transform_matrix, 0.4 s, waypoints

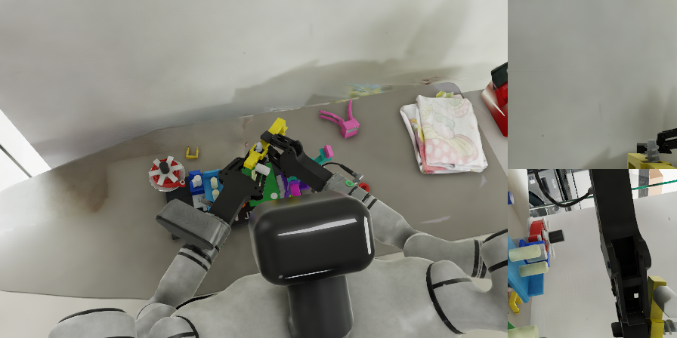R 354 -26 178, 78 62 -3, 11 -9 99, 26. L 326 4 171, 77 -64 0, -64 -77 0, 22. Camera -61 85 870, 47 -9 -88, -20 -98 0
right matrix: -0.611 0.108 0.784 0.354 0.779 -0.091 0.620 -0.026 0.139 0.990 -0.028 0.178; gripper: 0.026
left matrix: 0.003 -0.640 0.769 0.326 -0.001 -0.769 -0.640 0.004 1.000 0.001 -0.003 0.171; gripper: 0.022

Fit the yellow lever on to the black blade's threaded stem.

right matrix: -0.608 0.112 0.786 0.350 0.782 -0.087 0.617 -0.028 0.138 0.990 -0.035 0.179
left matrix: -0.003 -0.640 0.768 0.326 -0.002 -0.768 -0.640 0.004 1.000 -0.004 0.001 0.170; gripper: 0.000
